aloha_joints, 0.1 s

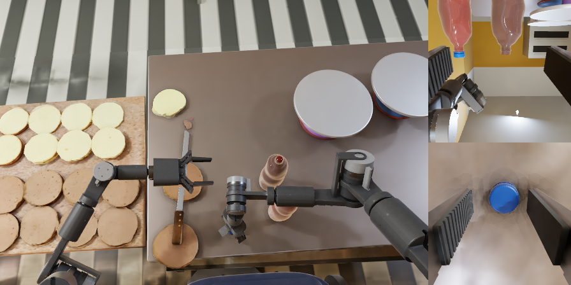R joints -37 99 -1 -73 53 85 -36, 282 -9 30, -1 -1 -100, 86 51 -1, 46. L joints -101 -74 119 -98 -93 61 -107, 441 56 249, 2 -98 -17, 100 2 0, 73. Camera 67 58 1326, 41 -1 -91, -5 -100 -1
[-1.765, -1.291, 2.082, -1.715, -1.616, 1.070, -1.866, 0.98, -0.652, 1.727, -0.010, -1.280, 0.932, 1.490, -0.627, 0.62]

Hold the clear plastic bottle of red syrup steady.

[-1.765, -1.291, 2.082, -1.715, -1.616, 1.070, -1.866, 1.00, -0.615, 1.716, 0.019, -1.349, 0.950, 1.549, -0.537, 0.65]
